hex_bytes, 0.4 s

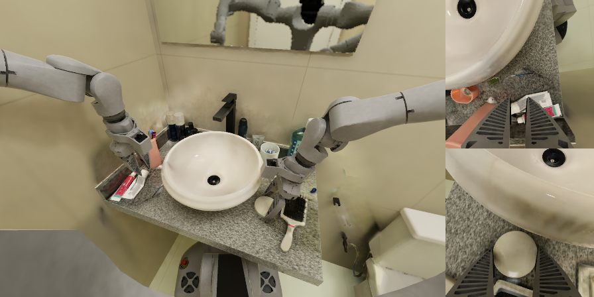R 164 577 383, -27 96 3, 12 0 99, 83. L -303 488 480, -1 99 12, -50 10 -86, 30. Base. Camera 594, 0 63 78, 100 0 0

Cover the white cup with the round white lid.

8177EC8028068167E95FC800800800800800800C02800800800
